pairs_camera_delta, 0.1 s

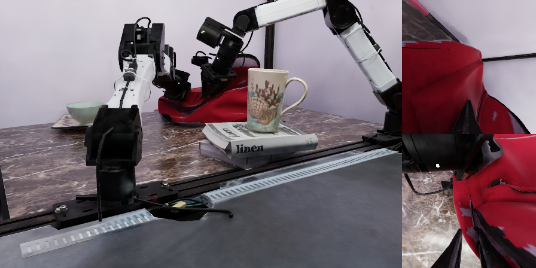R 23 -128 1120, -37 72 59, 72 -18 67, 28. L -47 -152 1275, 41 13 90, 34 -94 -2, 0. Camera 269, -1 -97 -25

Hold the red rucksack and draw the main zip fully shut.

R: position x=-1 y=-3 z=+0 rotation rx=+0.1 ry=-0.1 rz=+0.4 grip=-1 | L: position x=-3 y=+6 z=+0 rotation rx=-1.6 ry=-1.0 rz=+0.2
